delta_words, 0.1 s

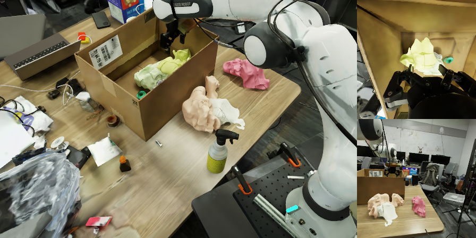R -11 749 922, 0 100 0, -65 0 -76, 84. Camera 952, 0 81 59, 100 0 0

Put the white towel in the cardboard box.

R right 2 up 34 near 2 tipaway 1 ccw 1 tipleft 1 close 1
